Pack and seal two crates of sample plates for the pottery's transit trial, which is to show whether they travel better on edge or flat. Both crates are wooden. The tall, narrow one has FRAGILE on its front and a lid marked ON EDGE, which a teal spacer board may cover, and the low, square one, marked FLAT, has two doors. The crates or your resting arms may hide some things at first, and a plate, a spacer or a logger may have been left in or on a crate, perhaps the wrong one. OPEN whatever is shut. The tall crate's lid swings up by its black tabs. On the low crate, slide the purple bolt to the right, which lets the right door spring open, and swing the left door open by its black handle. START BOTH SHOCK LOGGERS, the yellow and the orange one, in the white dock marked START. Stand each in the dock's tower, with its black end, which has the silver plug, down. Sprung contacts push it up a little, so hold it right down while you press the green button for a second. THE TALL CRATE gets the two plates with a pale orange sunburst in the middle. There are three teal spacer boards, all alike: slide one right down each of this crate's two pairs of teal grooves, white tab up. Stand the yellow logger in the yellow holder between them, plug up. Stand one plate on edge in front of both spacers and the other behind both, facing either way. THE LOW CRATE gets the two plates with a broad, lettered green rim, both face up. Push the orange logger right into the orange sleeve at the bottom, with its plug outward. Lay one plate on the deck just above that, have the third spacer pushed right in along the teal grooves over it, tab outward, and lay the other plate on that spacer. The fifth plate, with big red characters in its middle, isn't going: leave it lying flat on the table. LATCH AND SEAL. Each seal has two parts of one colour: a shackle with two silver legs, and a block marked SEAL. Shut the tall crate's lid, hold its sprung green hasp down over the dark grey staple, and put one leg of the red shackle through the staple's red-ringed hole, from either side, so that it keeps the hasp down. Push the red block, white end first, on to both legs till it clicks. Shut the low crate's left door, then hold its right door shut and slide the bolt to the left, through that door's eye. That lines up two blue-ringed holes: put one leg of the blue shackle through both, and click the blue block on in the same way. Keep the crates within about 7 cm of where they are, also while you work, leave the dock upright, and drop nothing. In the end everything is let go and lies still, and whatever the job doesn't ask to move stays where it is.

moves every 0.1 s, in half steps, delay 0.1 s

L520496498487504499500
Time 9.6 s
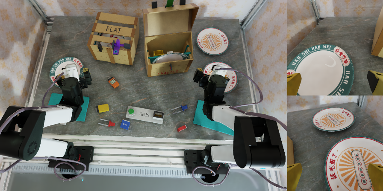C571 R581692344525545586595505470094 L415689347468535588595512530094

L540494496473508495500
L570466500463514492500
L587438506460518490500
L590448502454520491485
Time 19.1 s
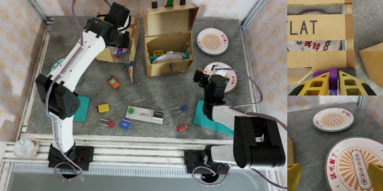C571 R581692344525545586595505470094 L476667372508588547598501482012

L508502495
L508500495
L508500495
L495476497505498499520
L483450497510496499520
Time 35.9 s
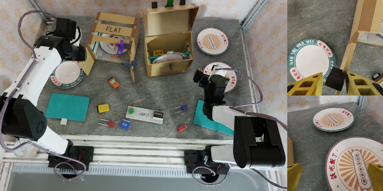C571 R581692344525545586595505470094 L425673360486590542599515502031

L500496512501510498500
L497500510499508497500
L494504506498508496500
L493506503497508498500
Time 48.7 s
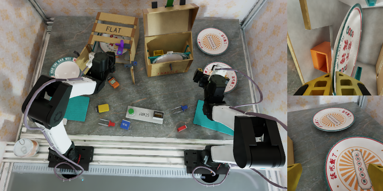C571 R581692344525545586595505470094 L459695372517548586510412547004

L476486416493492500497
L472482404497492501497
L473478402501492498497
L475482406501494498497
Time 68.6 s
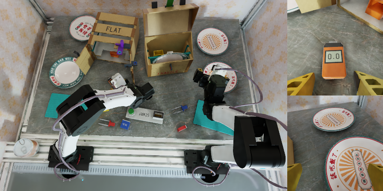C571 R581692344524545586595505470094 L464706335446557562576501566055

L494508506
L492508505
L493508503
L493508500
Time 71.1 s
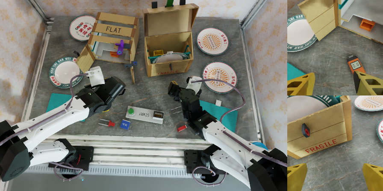C571 R543685326499550587596524488078 L448679328469566569593507536055

R450484491 L488442493499532490500
R452486494505500503492 L493446489496534491500
R446486493508498502492 L491450483492538493500
R429482490510494503500 L481446477491540492500
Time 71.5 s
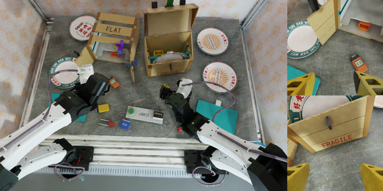C571 R532684323492548587596526494071 L443672327479568570597506524055

R438476495510496506500 L489448479493534491500
R438470502514498508491 L496452484496530491500
R432470504515496509491 L500452488499524490500
R417474499514492508495 L494438494504518486500
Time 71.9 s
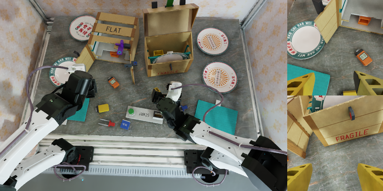C571 R521685320485547587597526502062 L437669324486573567599508513055

R432474501514494508500 L501432498509514485500
R431472505515492507500 L511436502512514484500
R427476505516490505500 L521450501511512486500
R412480503516484500500 L521456503511510486500
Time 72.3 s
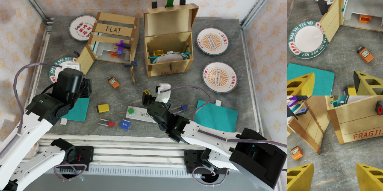C571 R510685318477544587596527511060 L434666323488575566599507509055

R426478502516486500500 L520454505513508487500
R427480505517484499500 L519452507514508485500
R421486506517480499500 L519452507514506485500
R406494504516476496500 L516458508513504487500
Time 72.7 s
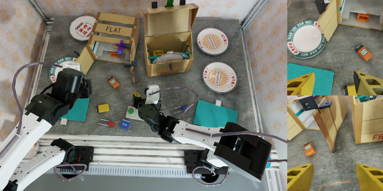C571 R498685317469541586594525522060 L435665323491575566600506507055

R417492502513478498500 L511472504510502492500
R414492507514472497500 L507488504505502496500
R409498511515468495500 L505496503
R407506514516466493500 L505498503
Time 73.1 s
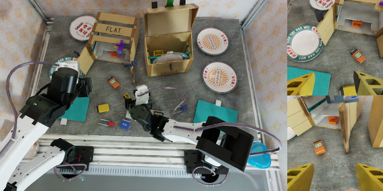C571 R487687318462538584592520533060 L436661323495572569600501506055

R409518520514460488500 L502498504
R416518527514458488500 L502496504
R428512527513462489500 L502498504
R447514534512468491500
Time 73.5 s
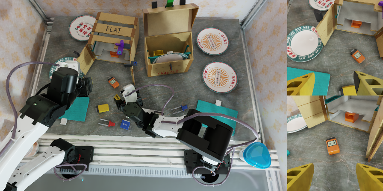C571 R475693320450538578586512549060 L436661323495572569600501506055

R460514532511472493500
R464514529510474492500
R468512525509476493500
R472506520508480495500
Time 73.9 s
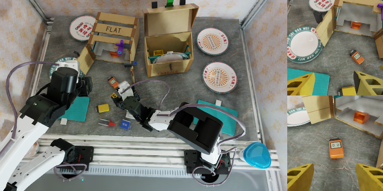C571 R471697325444540573581505559060 L436660323496572570600501506055

R476502516507484500500
R484500516505488499500 L496508502
R487500518504490500500 L495512504498496503500
R488500523504492500500 L494518506497496505500
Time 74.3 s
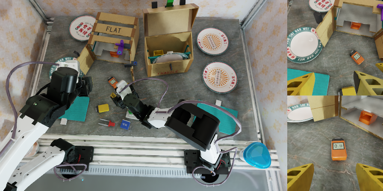C571 R469699326441540570577502564060 L437660324496571570600500506055

R492502525504494498500 L494526506496496507500
R492504521504494498500 L491528507496494507500
R492502516503494499500 L491528504496496507500
R493504512 L490528501496496507500
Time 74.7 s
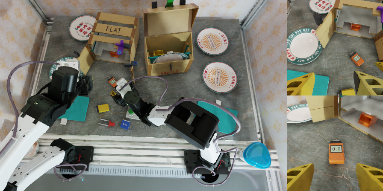C571 R469699328440540569576501565060 L437660325495570571600500506055

R492504509 L491526499494496506500
R492504509 L492524498494496506500
R492502509 L492524498494496506500
R496502507 L492524498494496506500
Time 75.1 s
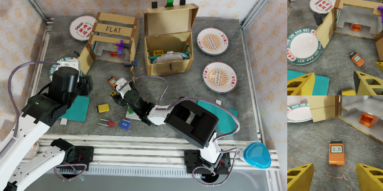C571 R469699329439540569575501566060 L436661325495570571600501506055

R497498505 L494522499494498506500
R498496503 L496514500
R497496501 L498506499
hold
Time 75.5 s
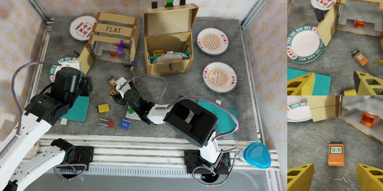C571 R468700329439540568574501567060 L436663325492572569600503507055

hold
hold
hold
hold
